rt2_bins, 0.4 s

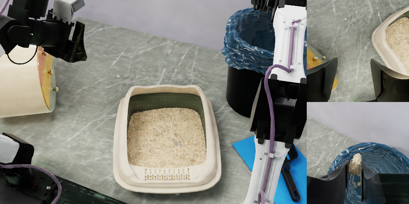R 564 -163 355, 81 47 -36, 50 -87 -2, 21. L 274 248 276, 78 -21 -59, -25 -97 1, 60. Camera -368 -250 903, 63 27 -73, 38 -92 -2

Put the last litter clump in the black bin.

0 139 107 65 109 156 127 255 128 128 128 128 128 128 79
